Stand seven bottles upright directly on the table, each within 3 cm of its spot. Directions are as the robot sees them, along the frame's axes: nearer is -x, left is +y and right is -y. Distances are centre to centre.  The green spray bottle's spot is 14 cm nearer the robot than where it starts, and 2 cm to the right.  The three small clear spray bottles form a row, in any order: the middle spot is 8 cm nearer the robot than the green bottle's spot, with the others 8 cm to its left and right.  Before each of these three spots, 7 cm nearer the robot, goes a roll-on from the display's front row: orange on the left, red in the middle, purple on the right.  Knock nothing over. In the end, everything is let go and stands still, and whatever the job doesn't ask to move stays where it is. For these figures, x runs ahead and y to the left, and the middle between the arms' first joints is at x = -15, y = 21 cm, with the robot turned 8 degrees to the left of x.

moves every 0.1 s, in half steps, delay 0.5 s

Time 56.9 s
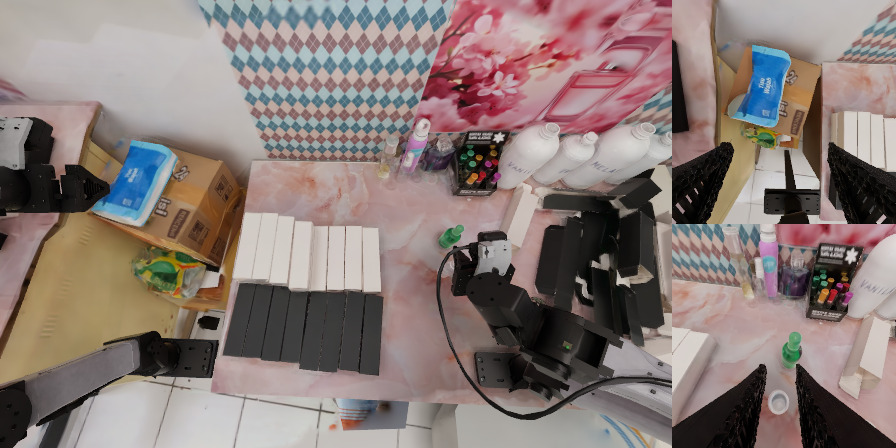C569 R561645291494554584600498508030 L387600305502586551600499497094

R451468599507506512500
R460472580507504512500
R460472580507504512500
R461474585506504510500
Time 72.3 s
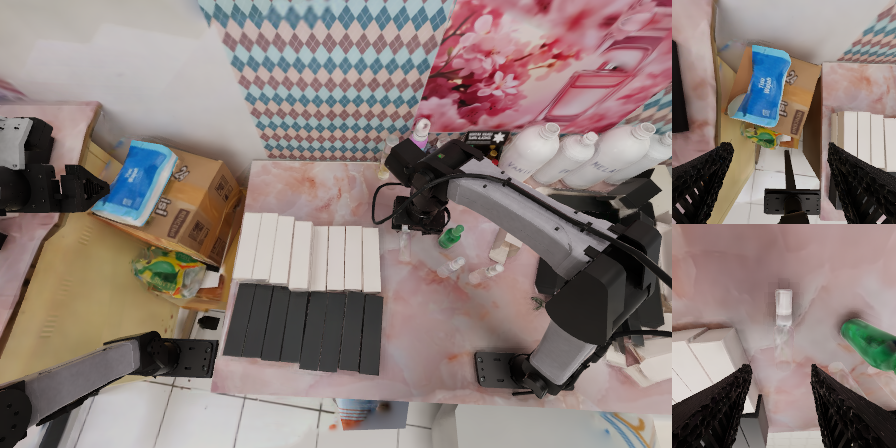C569 R539659304499600495598500482058 L387600305502586551600499497094

R498500506502500501500
R498498506
R498498506
R499500504
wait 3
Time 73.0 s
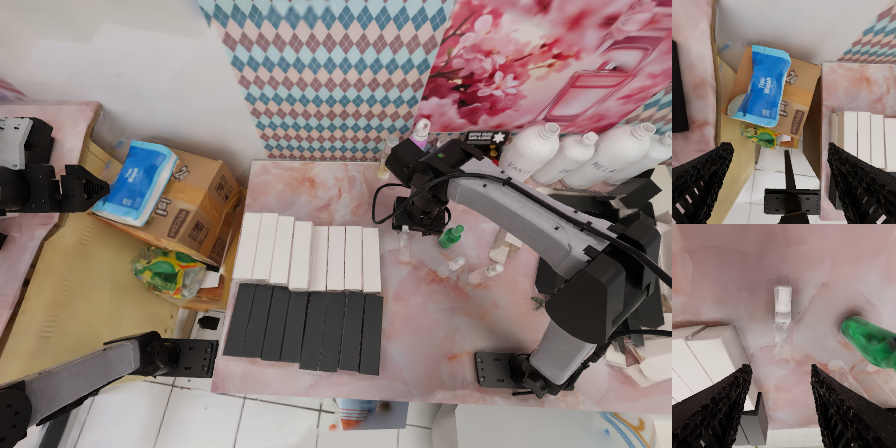C569 R539659304499600494598500482058 L387600305502586551600499497094

R500526500491500502500
R501548498482500504500
R501546498482500504500
R497546495478498506500
R493536494477498508500
R491530494477498508500
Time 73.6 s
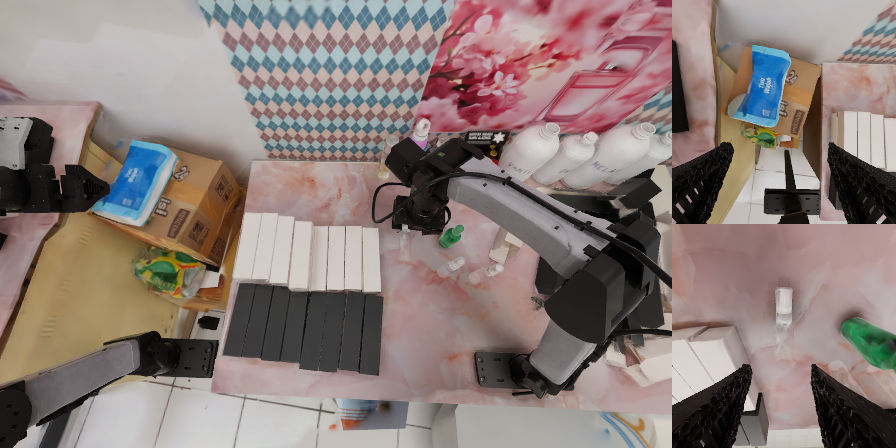C569 R539659305499600494598500483058 L387600305502586551600499497094

R497528489478498506500
R498522485480498505500
R498518485482498504500
R497514487485498502500
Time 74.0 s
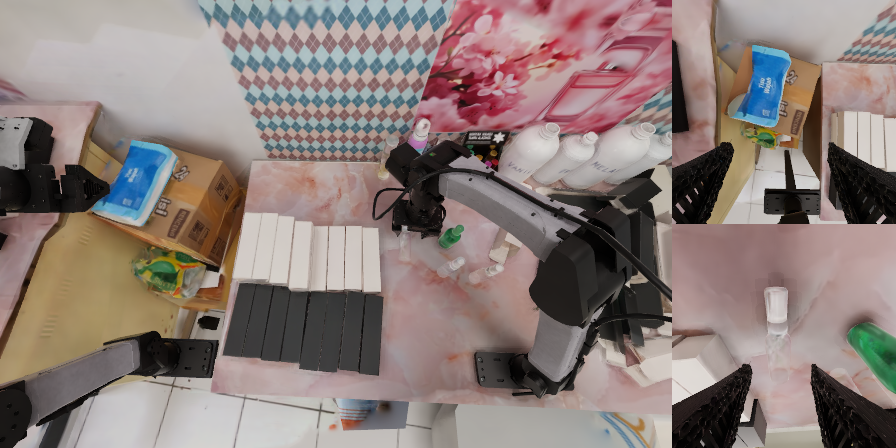C569 R540667305498599483598499482058 L387600305502586551600499497094

R499514487487498503500
R502514486487500503500
R502514486487500503500
R502512486487500501500
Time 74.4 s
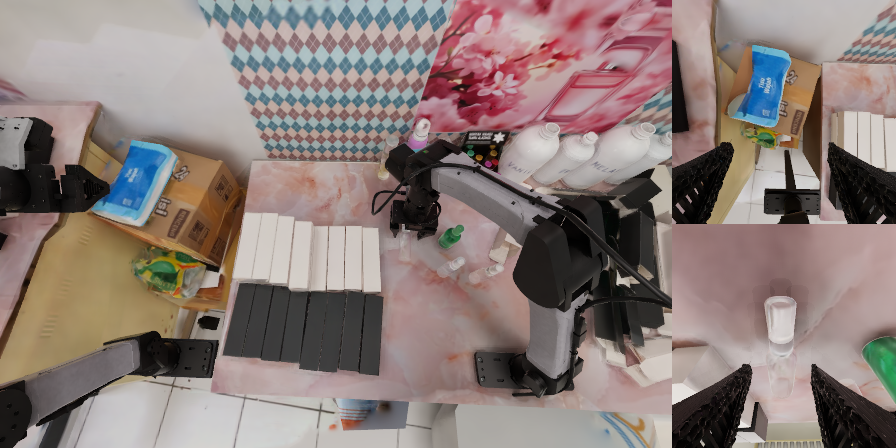C569 R539672305496597475599500483058 L387600305502586551600499497094

R501506488490500499500
R501500488492500500500
R501496488494500500500
R502496486
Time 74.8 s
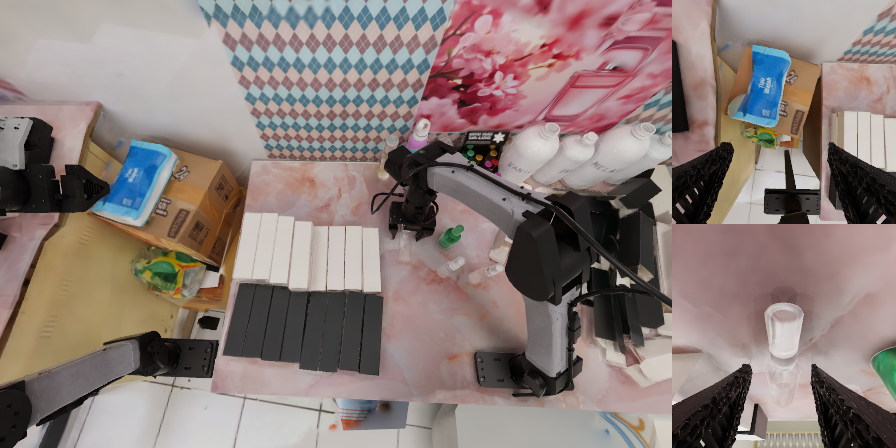C569 R539675305495596471599500483058 L387600305502586551600499497094

R502496486
R503496488
R503498490
R502498494
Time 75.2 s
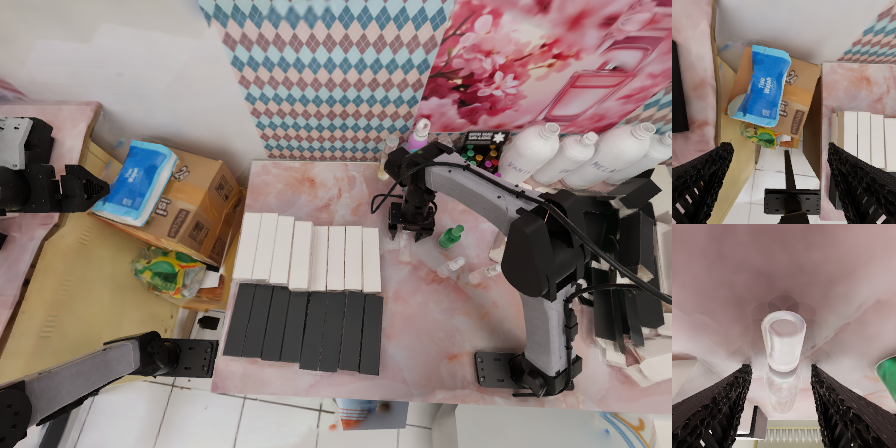C569 R539676305495595469599500484058 L387600305502586551600499497094

R501500496
hold
hold
hold
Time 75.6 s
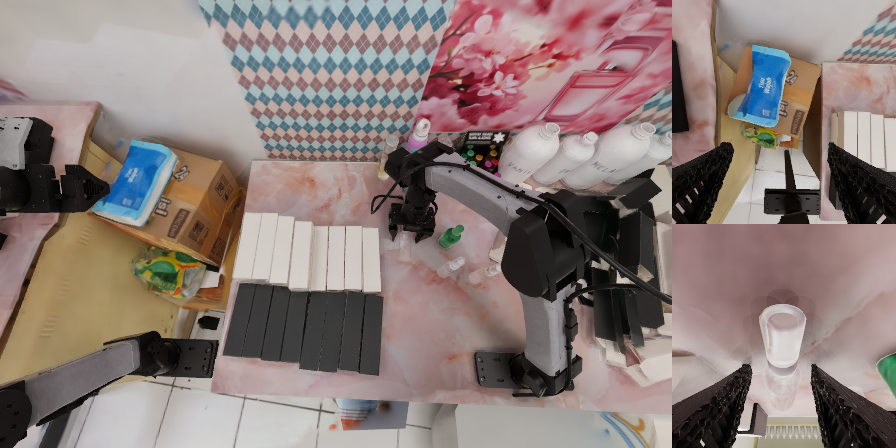C569 R539676304495594467599500484058 L387600305502586551600499497094

R501500498500500500460
R501500498500500500460
R501500498500500500479
R502500499500500500491
R502500499500500500491
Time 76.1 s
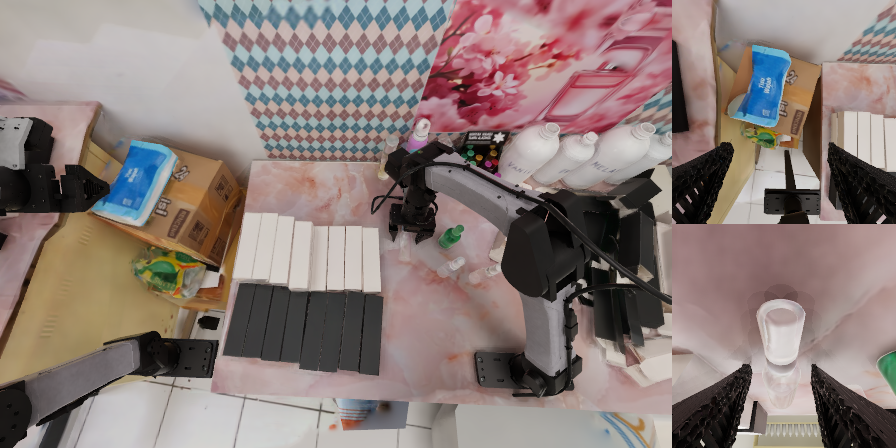C569 R539676304495594467599500484058 L387600305502586551600499497094

R501500498500500500491
hold
hold
hold
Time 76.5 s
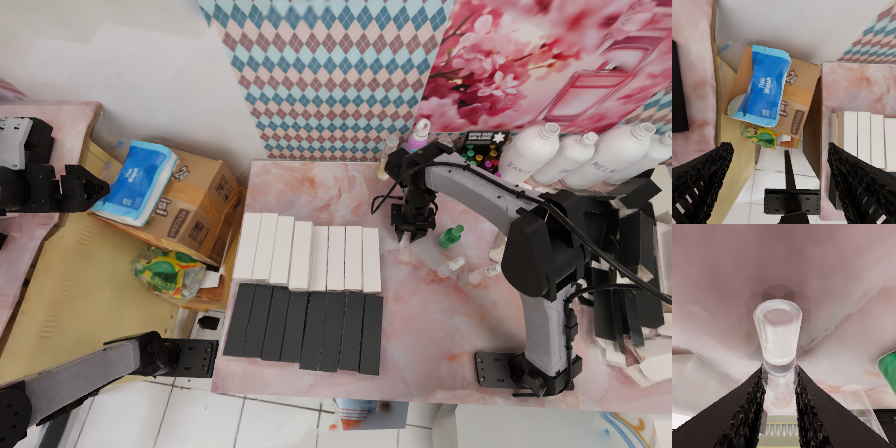C569 R539676304495594467599500484027 L387600305502586551600499497094

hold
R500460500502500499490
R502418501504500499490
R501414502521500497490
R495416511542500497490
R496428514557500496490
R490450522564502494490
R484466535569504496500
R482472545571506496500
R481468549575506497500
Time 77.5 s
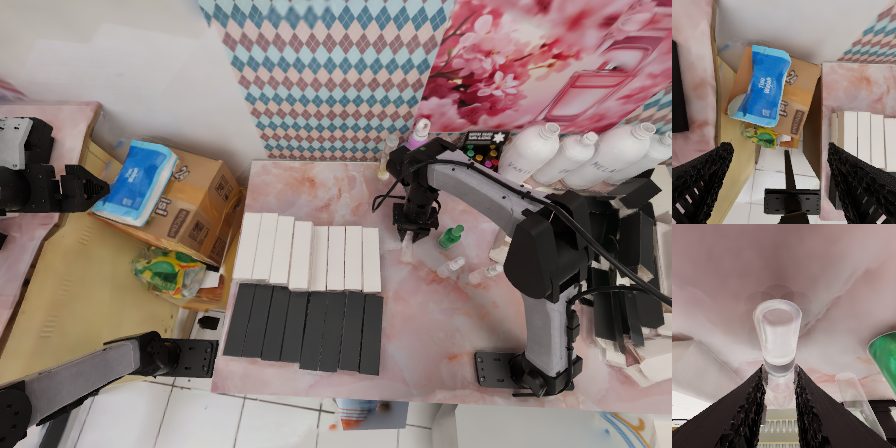C569 R541669302496595469599499484027 L387600305502586551600499497094

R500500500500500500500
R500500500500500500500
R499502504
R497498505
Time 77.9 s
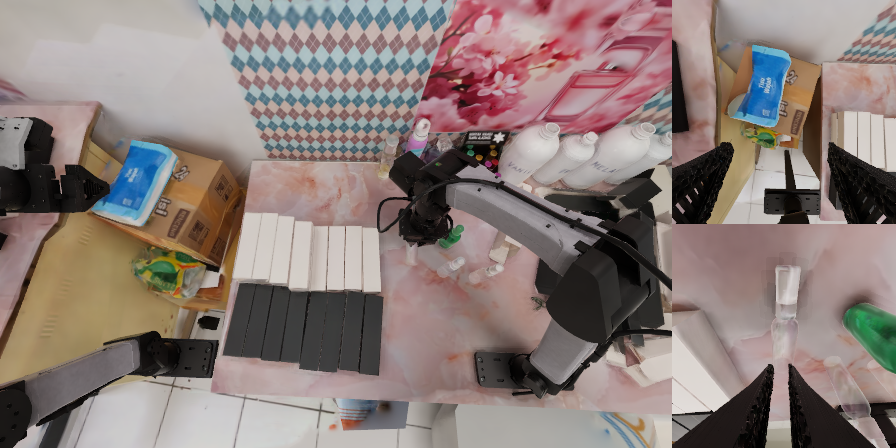C569 R543665297502599489599497486017 L387600305502586551600499497094

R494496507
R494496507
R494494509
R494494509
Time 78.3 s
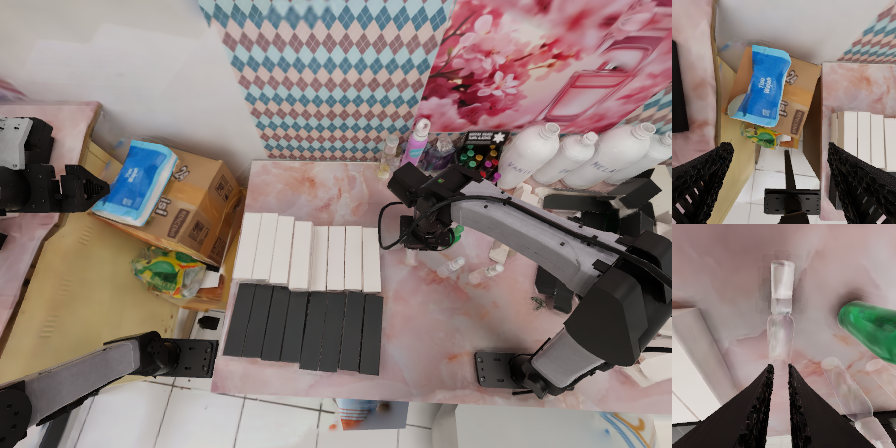C569 R543665296504600494599496487017 L387600305502586551600499497094

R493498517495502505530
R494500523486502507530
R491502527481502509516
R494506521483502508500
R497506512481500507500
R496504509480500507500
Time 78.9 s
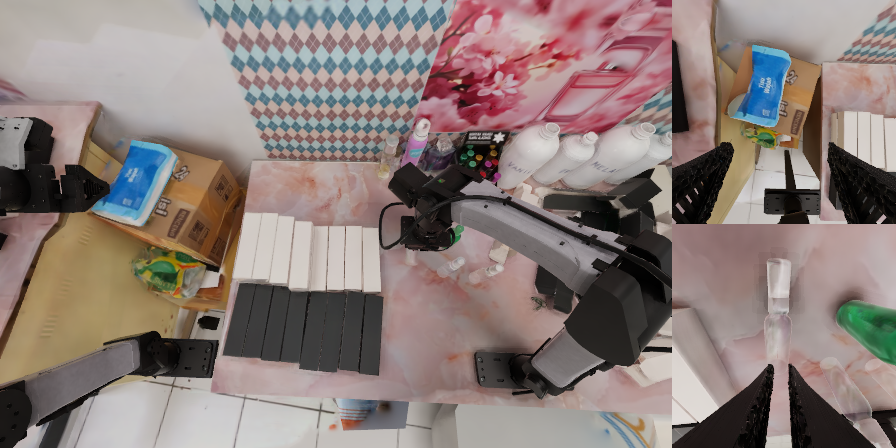C569 R544665296504600494599495487030 L387600305502586551600499497094

R494504515477502510500
R496506515475502510500
R498504508480500507500
R496500499486500505500
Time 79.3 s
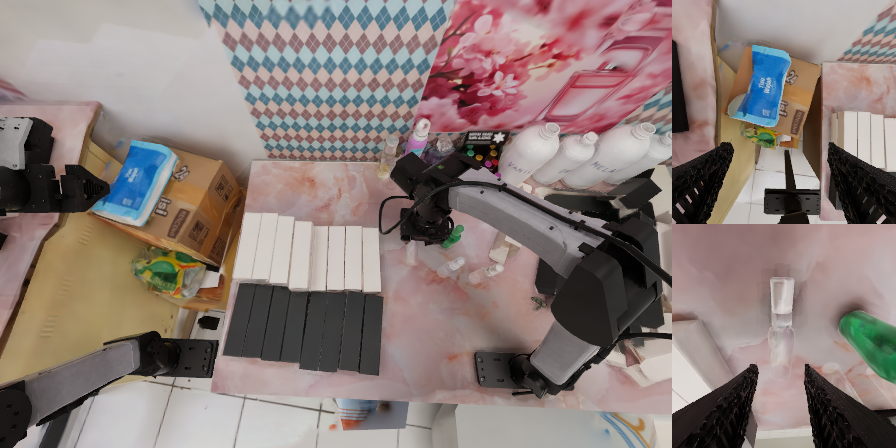C569 R543666299501599487599497485046 L387600305502586551600499497094

R495498495491498502500
R497498497493500502500
R496498501
R495500503
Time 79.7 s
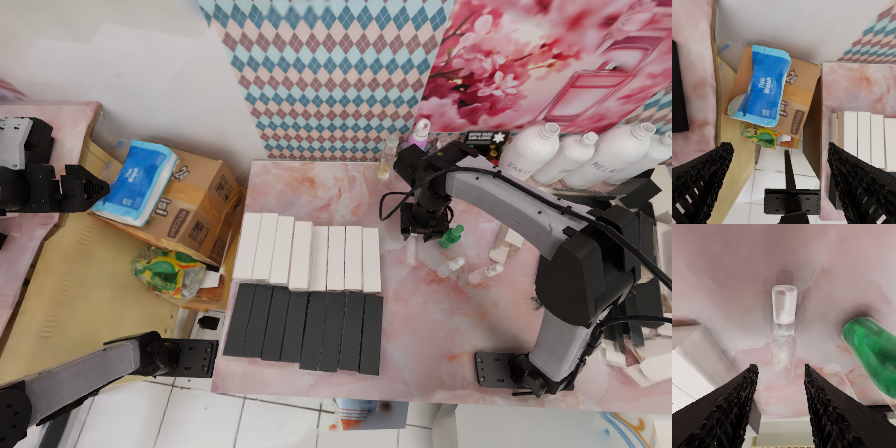C569 R543667303497597478599500484046 L387600305502586551600499497094

R495502503
hold
hold
hold
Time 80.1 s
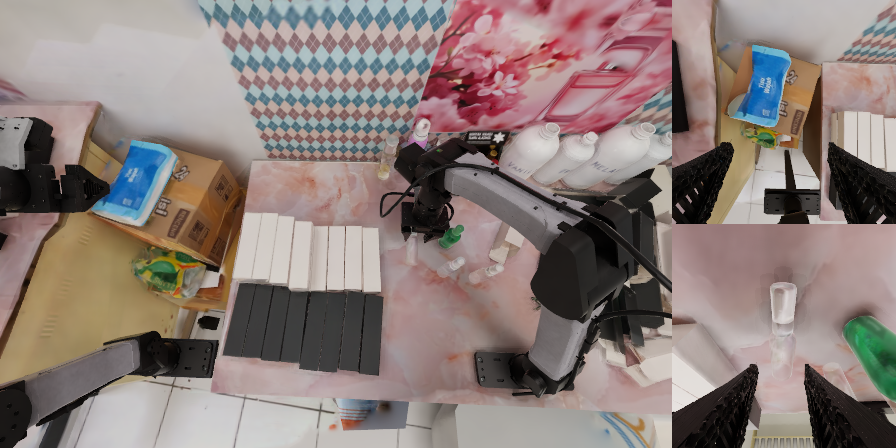C569 R543666301496597475599500484046 L387600305502586551600499497094

hold
hold
R502500499
R505504495498500499500
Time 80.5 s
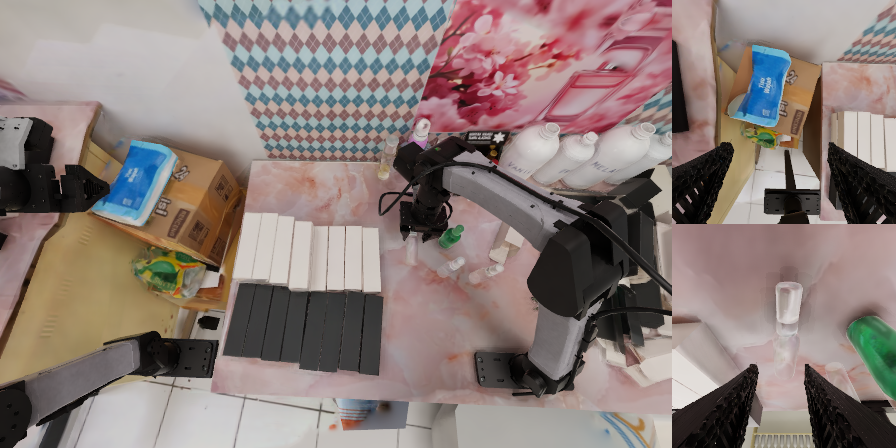C569 R542667302496596473599500485046 L387600305502586551600499497094

R506504493
R506504493
R506504493
R504504493
R504504493
R504504493
R504504493
R503504495
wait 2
R499496504
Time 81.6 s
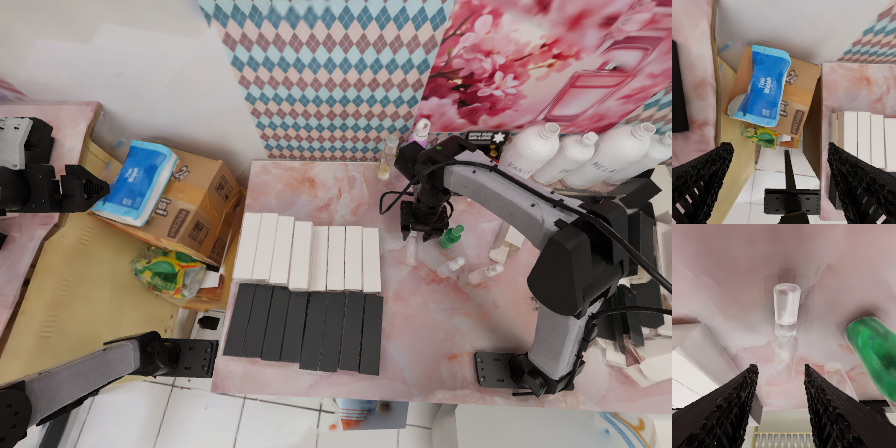C569 R543667302495596473599500484046 L387600305502586551600499497094

R497496503
R499496504
R499496504
R499498504
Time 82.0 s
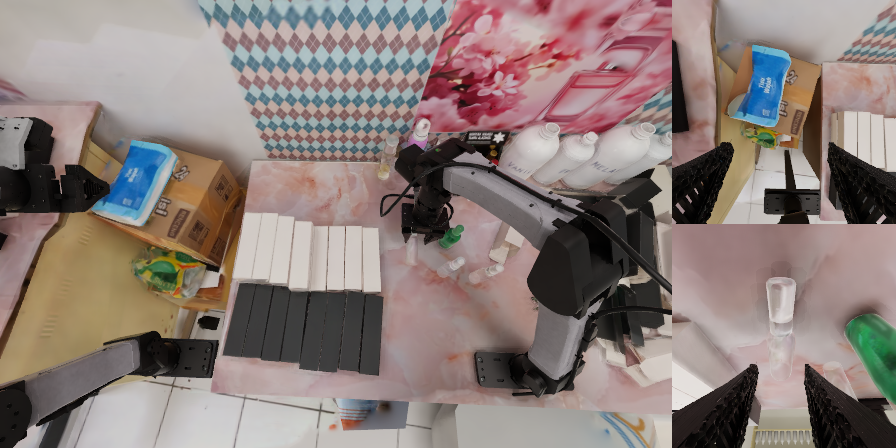C569 R544667301496596472599499484046 L387600305502586551600499497094

R499498504
R499498502
R497498503
R498512499498500501500
R497524497
R497532495496500501500
R495536497
R494534500496500501500
R494538500
R494540498494500500500
R497544495494502500500
R497544495492500500500
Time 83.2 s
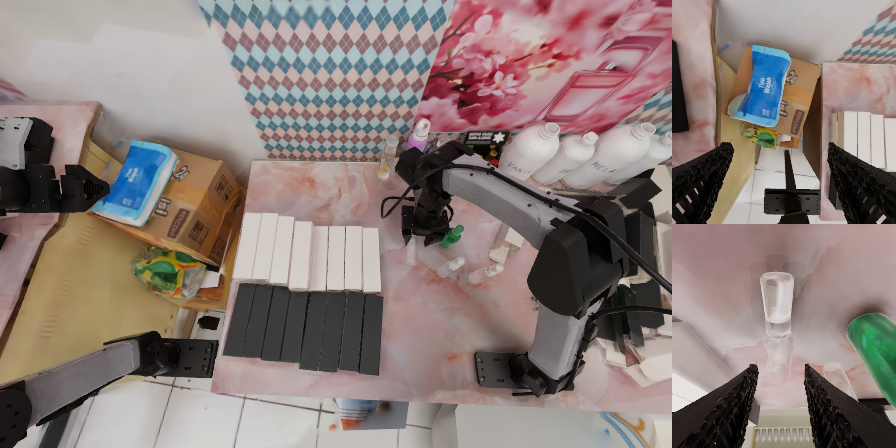C569 R544669299496595470599499484046 L387600305502586551600499497094

R497540497494500498500
R496532501
R496526501
R498524499
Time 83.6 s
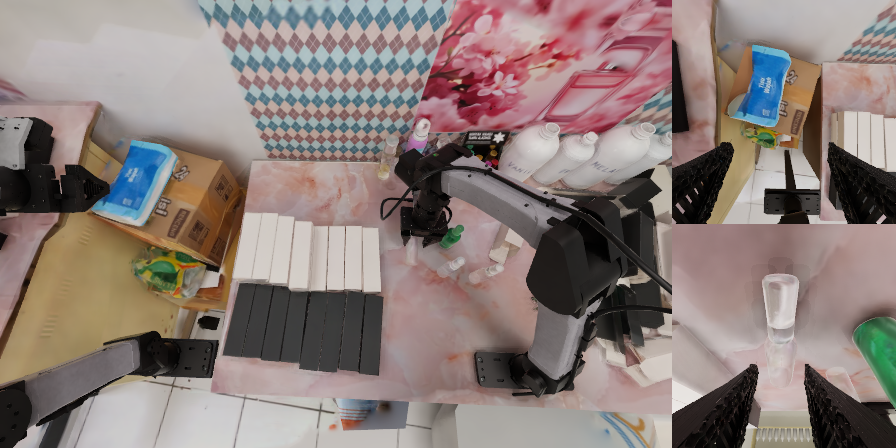C569 R543671299495595470599500484046 L387600305502586551600499497094

R498524499
R498524499
R499522498
R498514499
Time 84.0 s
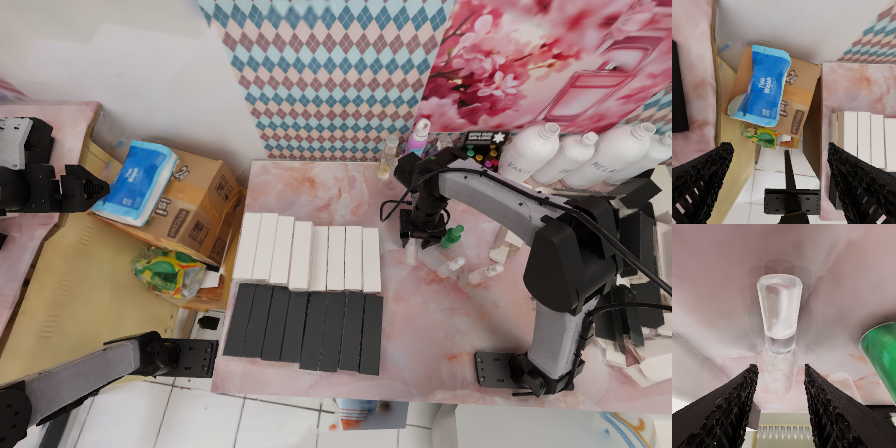C569 R543673299494595469599500484046 L387600305502586551600499497094

R498504499
hold
hold
hold
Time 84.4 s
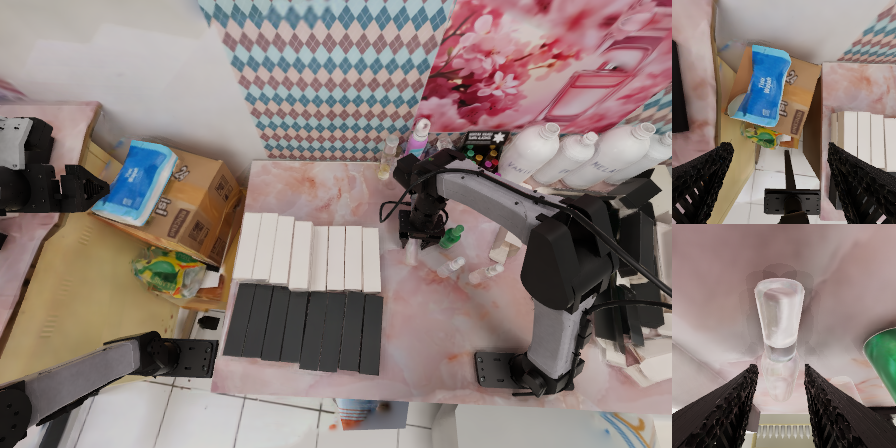C569 R543676299495594467599499484046 L387600305502586551600499497094

R499500498500500500495
R499500498500500500495
R500500500500500500493
R500500500500502500493
R500500500500502500493
R501500498500500500493
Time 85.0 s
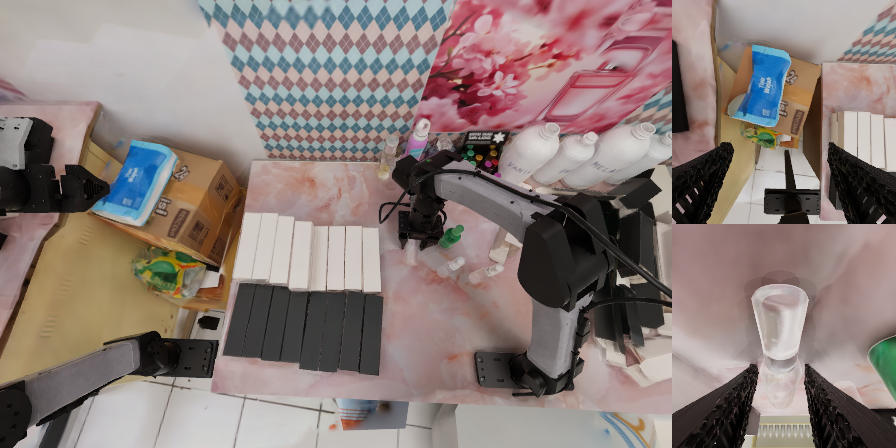C569 R543676299495594467599500484044 L387600305502586551600499497094

R501500498500500500493
R500500500500500500493
R499498502500500500493
R500498500500500500495
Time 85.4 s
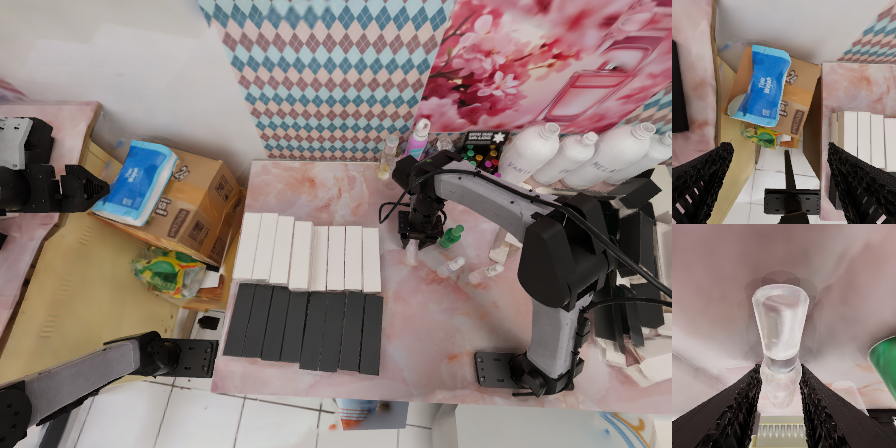C569 R543676299495594467599500484034 L387600305502586551600499497094

R499498502500500500495
R500498500500500500506
hold
hold
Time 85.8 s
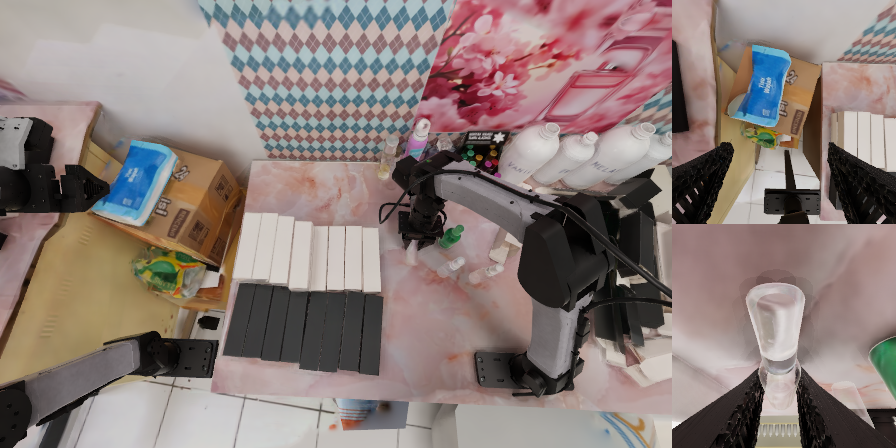C569 R543676299495594467599500484029 L387600305502586551600499497094

hold
R499486502
R499474502
R496456501
R491440502
R485424500
R485418496
R490434489
R496456482493502496500
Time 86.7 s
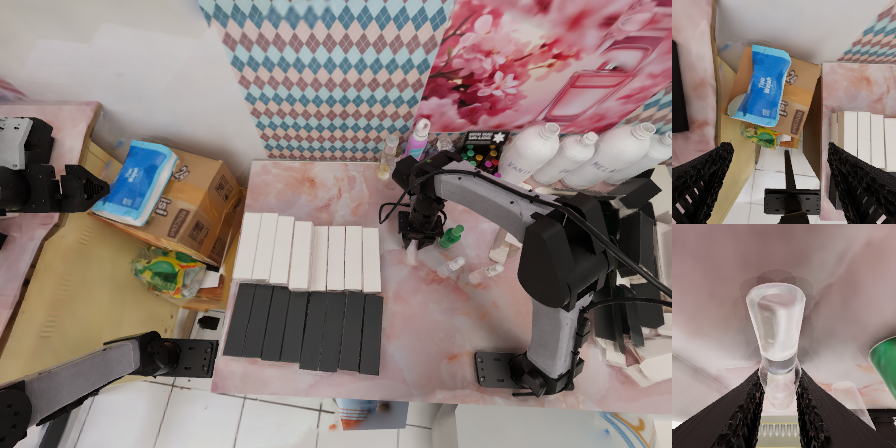C569 R543676299495594467599500484028 L387600305502586551600499497094

R504474478493502494500
R504478485495502497500
R501480488
R501480488
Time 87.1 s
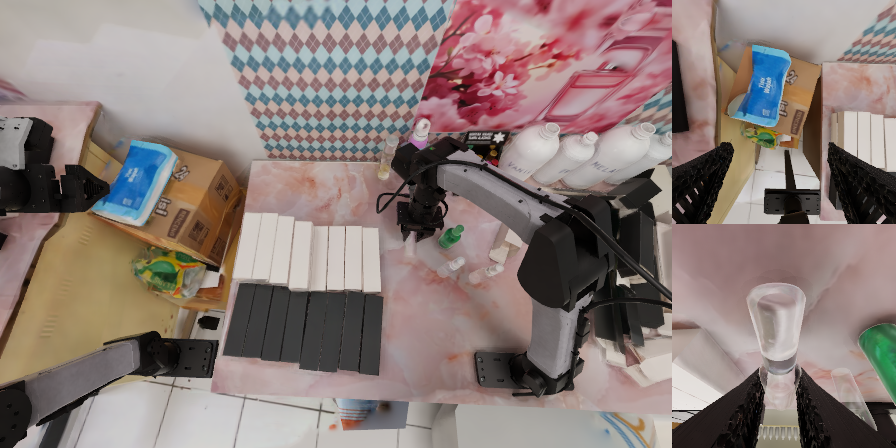C569 R540667303493595470599502485028 L387600305502586551600499497094

R500482492
R497484495
R498486499
R498490499
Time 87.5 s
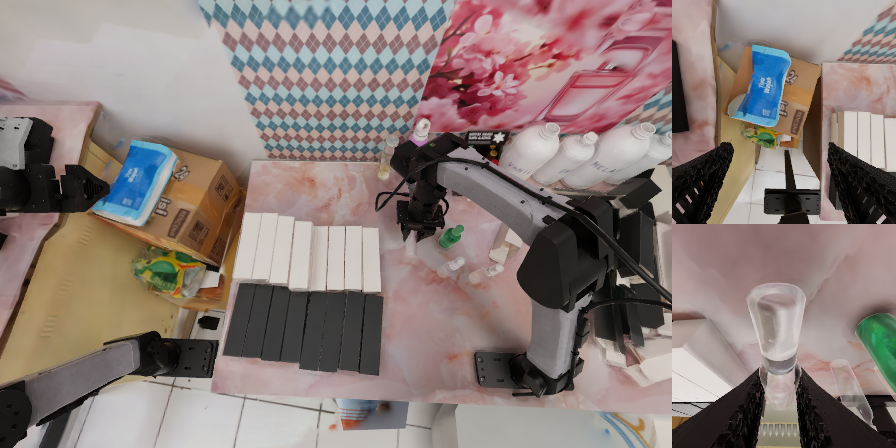C569 R540666301494594468599501484028 L387600305502586551600499497094

R499492502
R499494502
R499494502
R499494502
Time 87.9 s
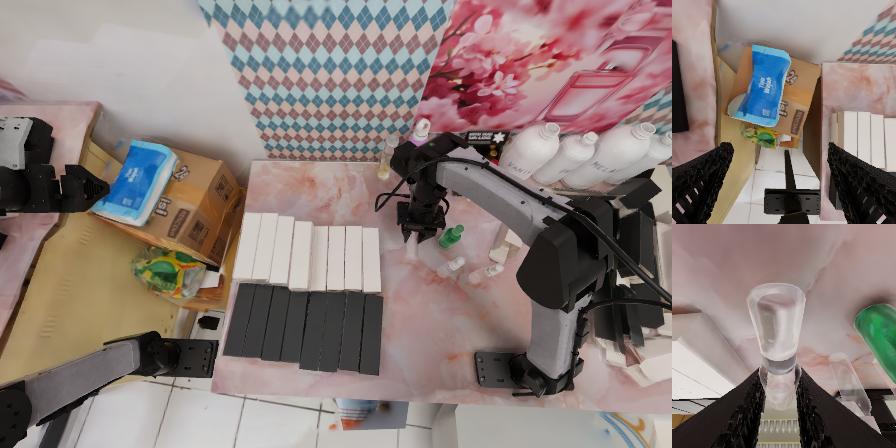C569 R540665300495594466599499484028 L387600305502586551600499497094

R499494502
R499496502
hold
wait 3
R496496499509500498500
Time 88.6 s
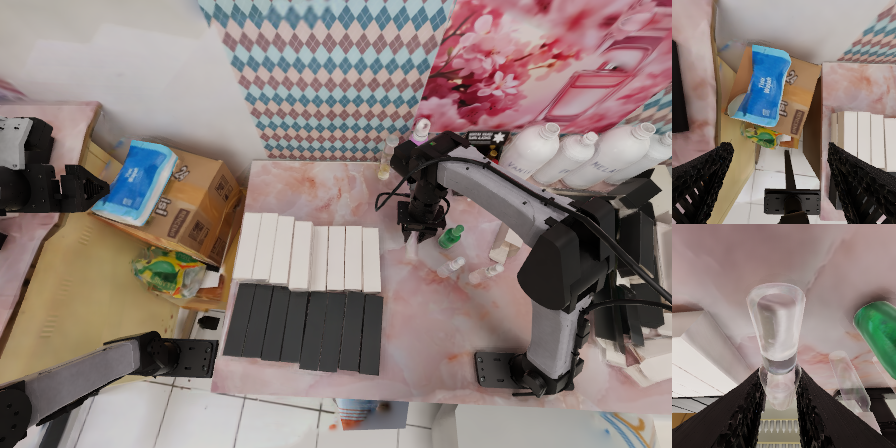C569 R540664300495594467599500484028 L387600305502586551600499497094

R495490497518502496500
R493488496528502495500
R495494503535502495500
R496504514539502494500
R498512522541504492500
R497514526543504493500
R497512528545504493500
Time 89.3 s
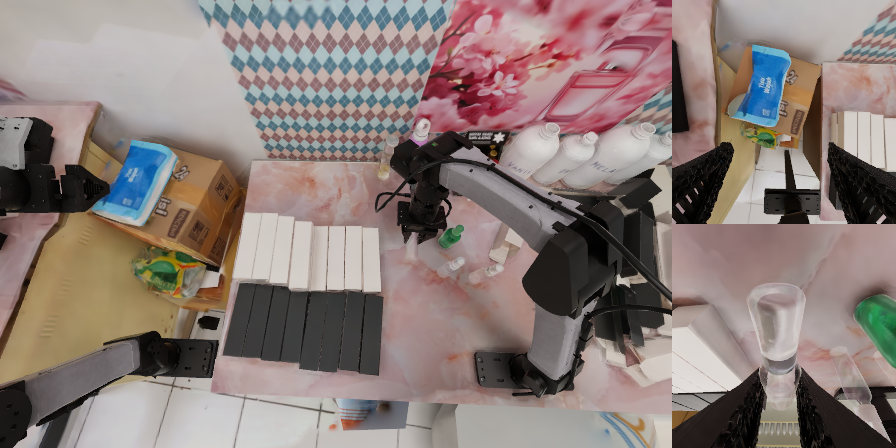C569 R539661297495595471599501484028 L387600305502586551600499497094

R496510530547504494500
R496508532547504494500
R494506531547506494500
R493506533549506494500
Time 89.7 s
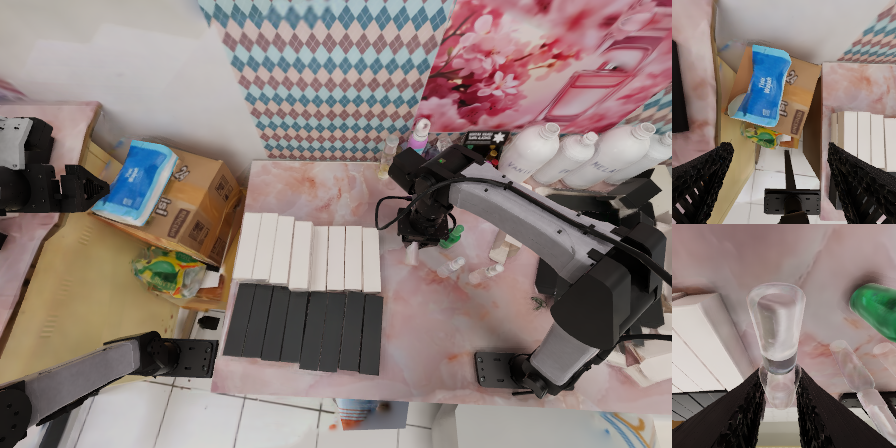C569 R539659295497599485599501484028 L387600305502586551600499497094

R496504532549506494500
R496502532549506494500
R495500534550506497500
R495500534550506497500
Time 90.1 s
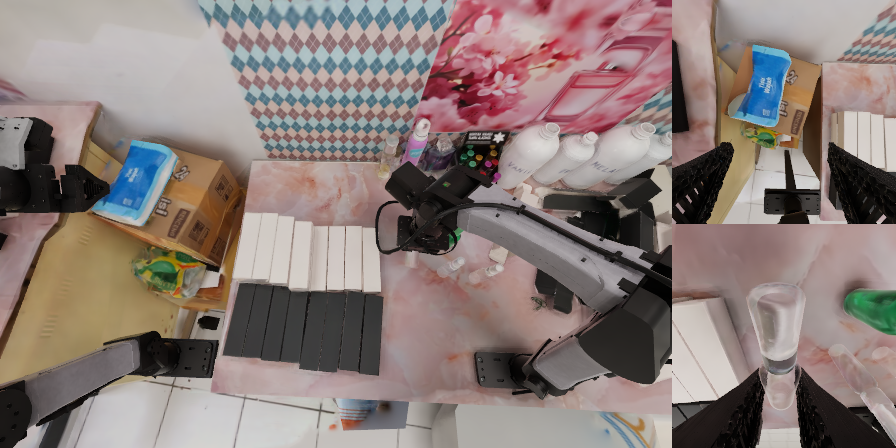C569 R539658294500600502599501485028 L387600305502586551600499497094

R495500534550506497500
R493496535552508497500
R495496534552508497500
R496494532552508497500
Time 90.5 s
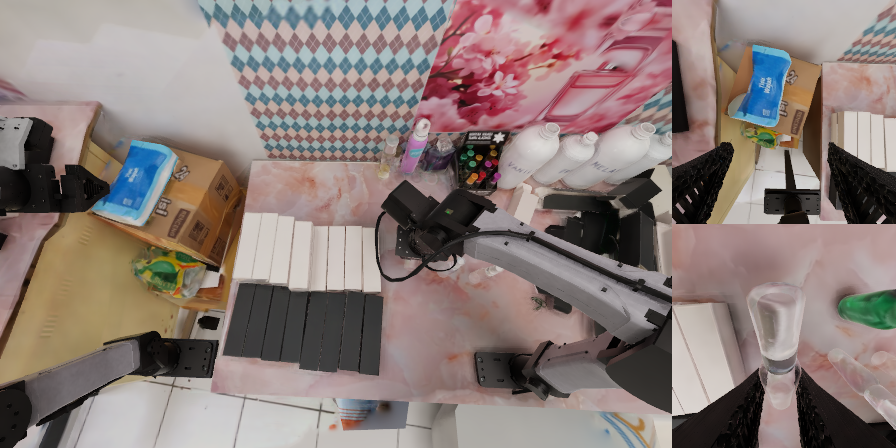C569 R539658292503598519599500485028 L387600305502586551600499497094

R496492532552508497500
R496492532554508500500
R496490532554508500500
R496490530554508500500
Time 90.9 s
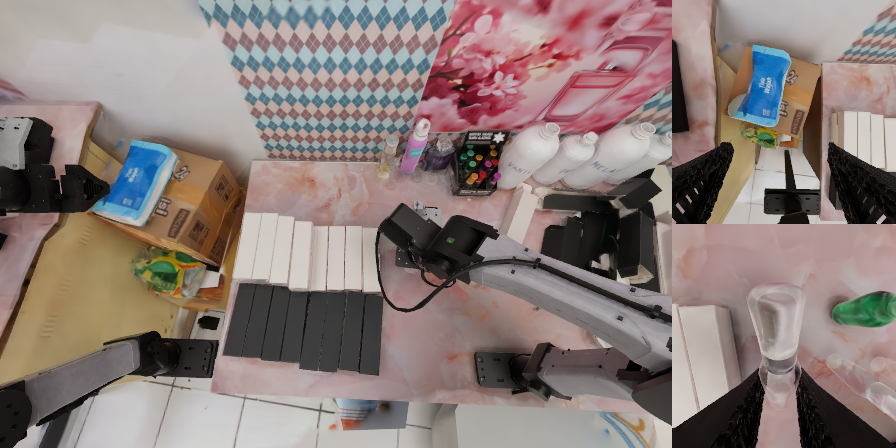C569 R539659291506593535599499485028 L387600305502586551600499497094

R496486532556508500500
R497486528556508500500
R497484526555510502500
R497480526555510502500
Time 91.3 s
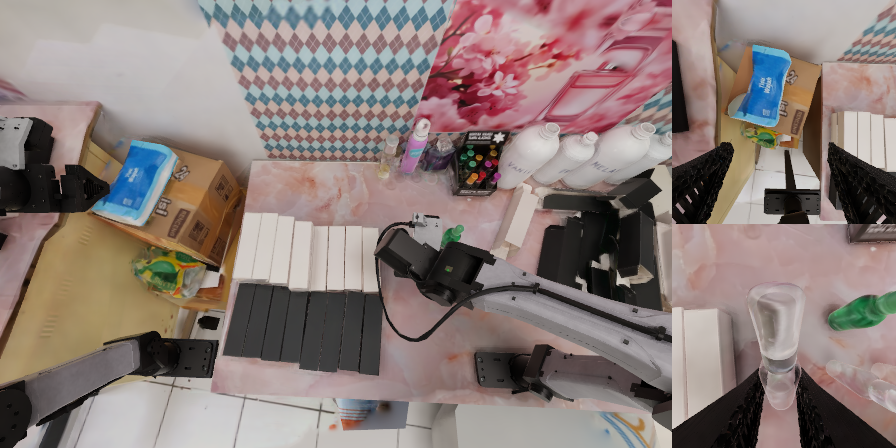C569 R540659290509586551599498486028 L387600305502586551600499497094

R497480526555510502500
R500480523555508502500
R501482521555508502500
R501484519553508502500
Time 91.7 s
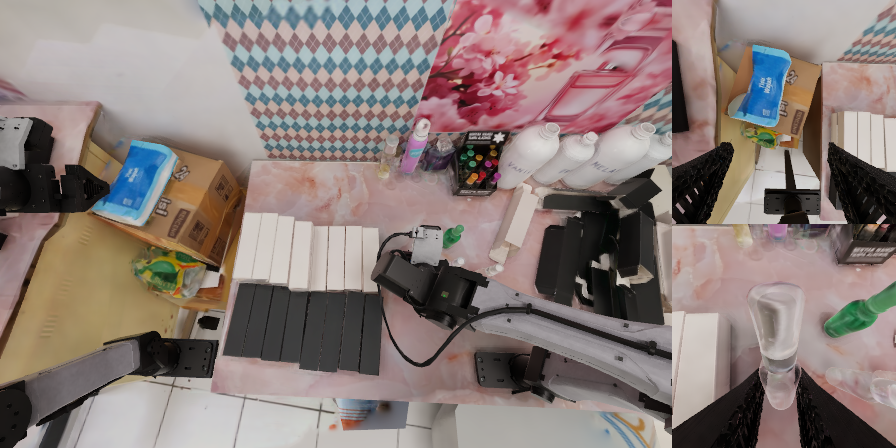C569 R540660290511575565599497486028 L387600305502586551600499497094

R499484518555508502500
R502488517554510500500
R508506508546510500500
R514520502537508500500
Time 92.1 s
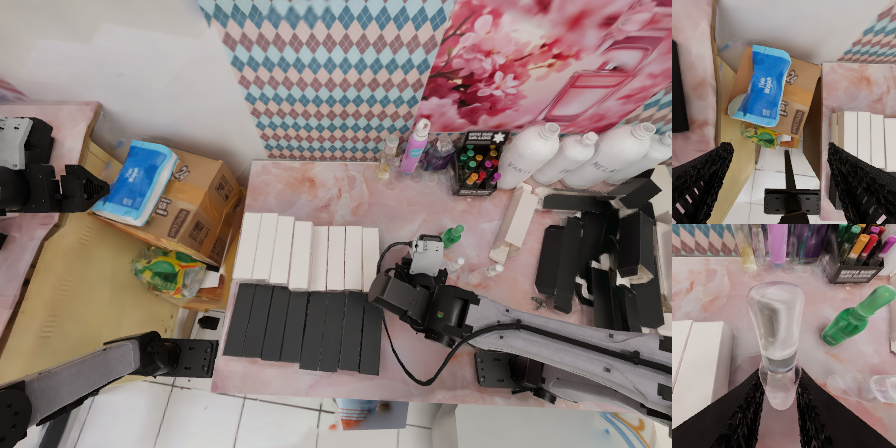C569 R540659290512562578599498486028 L387600305502586551600499497094

R519526499531508500500
R516522500527508501500
R511514505524508502500
R507514506520506503500
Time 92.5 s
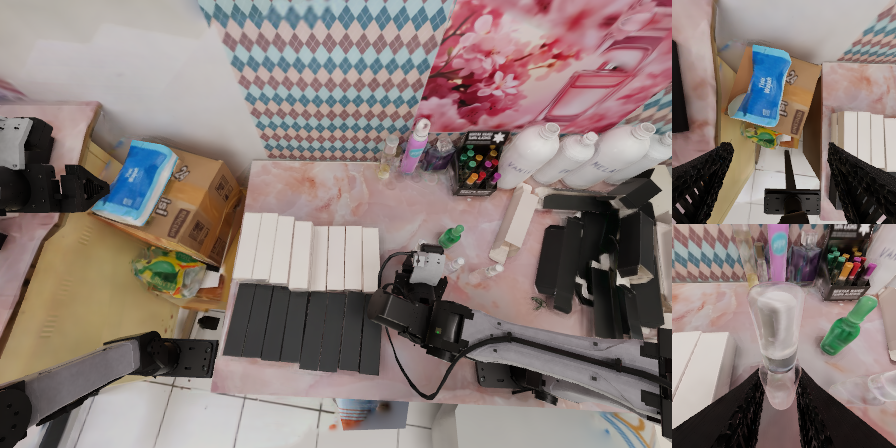C569 R540658290512547588599500486028 L387600305502586551600499497094

R506516508518506501500
R507520506516506500500
R509522506515504498500
R509522506515504498500
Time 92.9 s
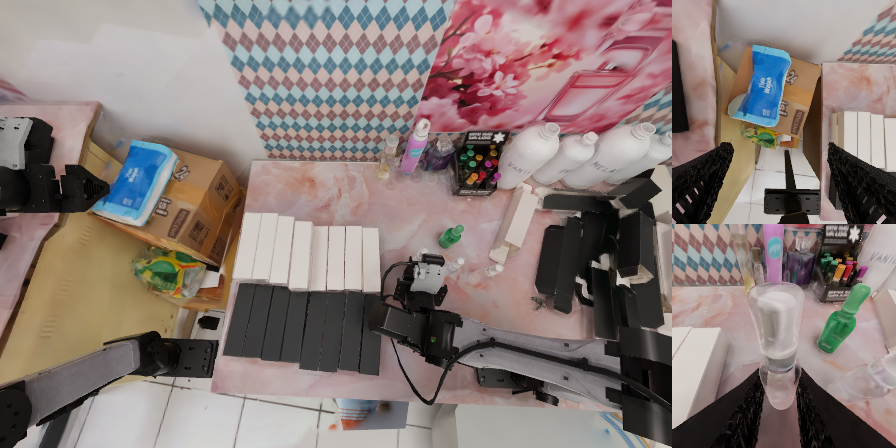C569 R542662288513541590599501485028 L387600305502586551600499497094

R509518506515504498500
R506512508515504498500
R509508506515504498500
R509506506515504498500
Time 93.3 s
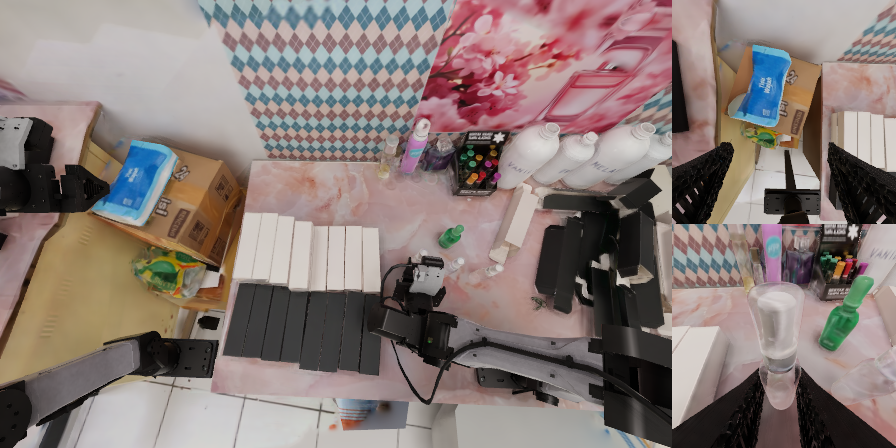C569 R542664288513540591599502484028 L387600305502586551600499497094

R511506505514504495500
R511506505514504495500
R509504504511504497500
R505500503508502500500
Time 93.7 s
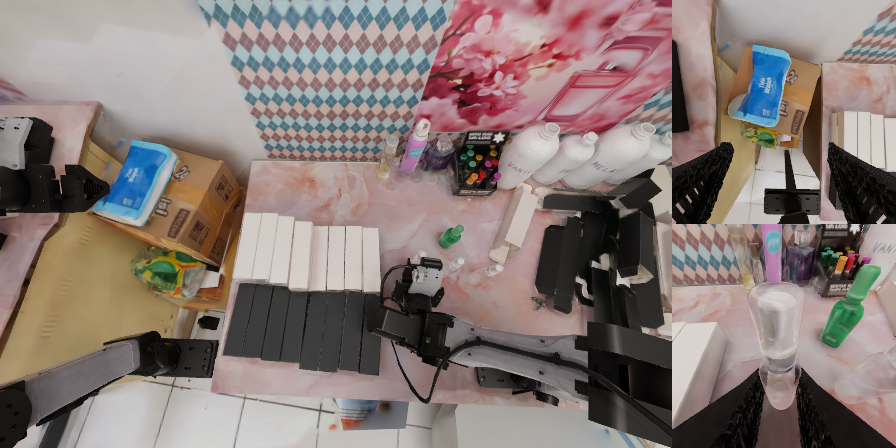C569 R542666289513539591599503485028 L387600305502586551600499497094

hold
hold
hold
hold
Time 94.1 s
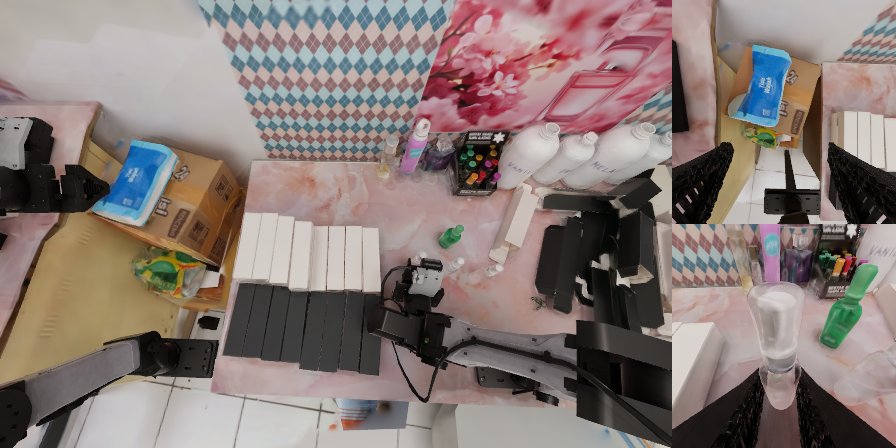C569 R543667289515535592599502484028 L387600305502586551600499497094

hold
R500500500501500498518
R500500500501500498518
R500500500501500498511
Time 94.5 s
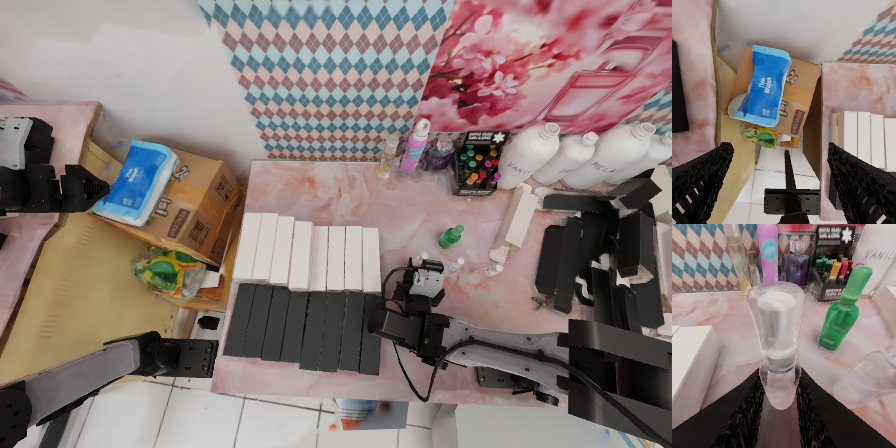C569 R543667289515534593599503483028 L387600305502586551600499497094

hold
hold
hold
R497452489
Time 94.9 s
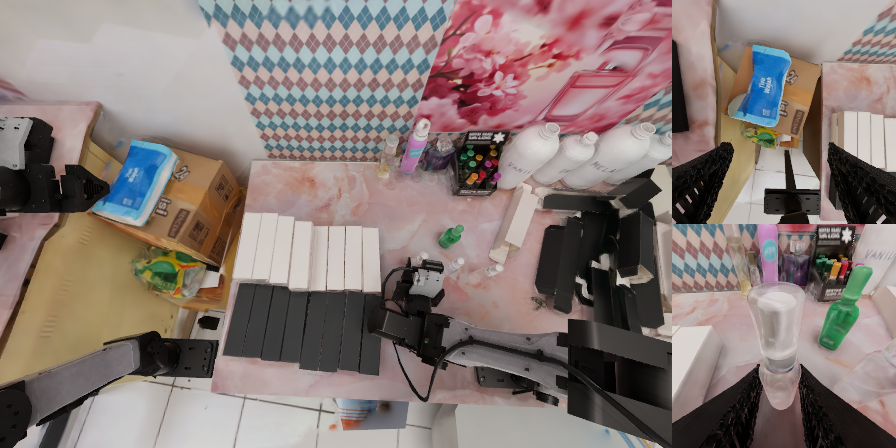C569 R543667289515533593599503483045 L387600305502586551600499497094

R494404478
R492360469
R494332467501504504500
R526364495487514501500
R556402521473524493500
R576446547464528495500
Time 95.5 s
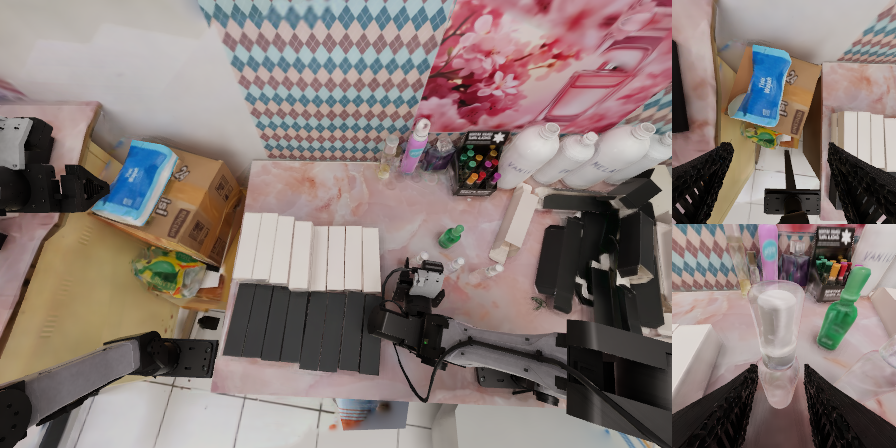C569 R543664288515534593599501484045 L387600305502586551600499497094

R580470558457530499500
R560486539465518501500
R548490538464514505500
R546490543462514511500
